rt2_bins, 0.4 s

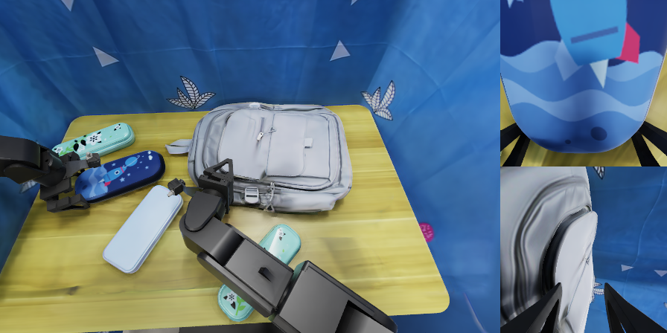R 481 82 89, 93 -27 -26, 25 -6 97, 43. L 458 476 15, 4 -7 -100, -91 -42 0, 99. Base. Camera 217 24 558, 50 1 -87, 1 -100 -1

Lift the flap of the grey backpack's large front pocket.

0 120 132 129 129 129 125 144 128 128 128 128 128 128 0 128 128 128
